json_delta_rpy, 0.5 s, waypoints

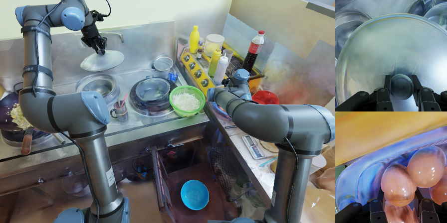R 751 -377 31, 22 8 -97, 0 -100 -9, 39. L 772 366 392, 24 -4 -97, -17 -99 0, 30. Camera -72 -43 859, 67 3 -74, 5 -100 0

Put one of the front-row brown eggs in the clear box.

{"right": {"position": {"x": -91.7, "y": -77.6, "z": 144.4}, "rotation": {"roll": -5.0, "pitch": 8.7, "yaw": -0.4}, "grip": 0.28}, "left": {"position": {"x": -0.1, "y": 0.0, "z": 0.0}, "grip": 0.00}}
